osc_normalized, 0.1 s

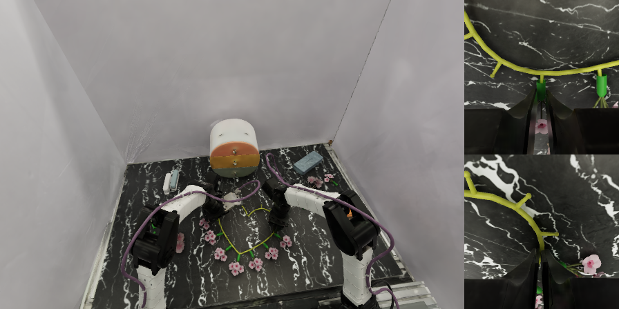R 314 -133 14, 10 -5 -99, -50 -86 -1, 5. L 367 121 33, 8 -29 -95, -98 -22 -2, 9. Camera -93 58 892, 69 -4 -72, -8 -100 -3

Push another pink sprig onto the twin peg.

[0.006, 0.000, 0.016, 0.000, -0.013, 0.000, 1.00, -0.010, 0.013, -0.006, 0.015, 0.007, -0.001, 1.00]
